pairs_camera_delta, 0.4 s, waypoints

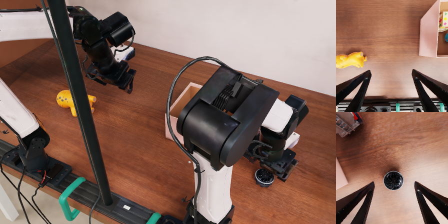R 268 151 825, 19 58 79, 73 45 -51, 80. L -150 -77 908, 16 49 85, 89 31 -34, 85. Camera 717, 0 -75 -66

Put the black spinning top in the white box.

R: position x=-1 y=+18 z=+14 rotation rx=-1.6 ry=-1.1 rz=+1.2 grip=+1 | L: position x=+0 y=+0 z=+0 rotation rx=-0.1 ry=+0.0 rz=+0.0
